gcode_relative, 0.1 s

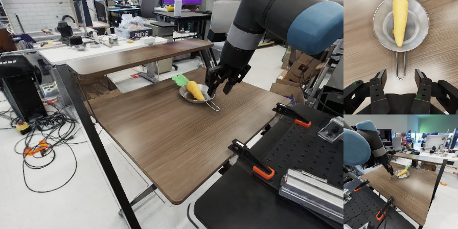R 497 26 87, 25 -7 -97, -27 -96 0, 50. Camera 223 466 339, 61 -55 -58, -65 -76 4

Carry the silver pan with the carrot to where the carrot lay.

G91 G1 X2.9 Y-0.9 Z-10.0 A0.0 B0.0 C0.0 S49.6
